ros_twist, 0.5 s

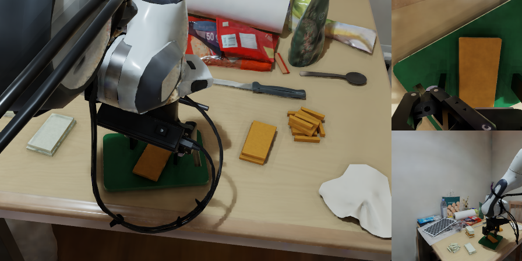R 588 -136 22, 0 0 -100, 28 96 0, 82. Camera 22 -199 743, 66 -1 -75, 7 -99 8

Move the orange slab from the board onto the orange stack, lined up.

twist: {linear: {x: 0.001, y: 0.001, z: 0.077}, angular: {x: 0.00, y: 0.00, z: 0.00}}
gripper: {position: 0.082}
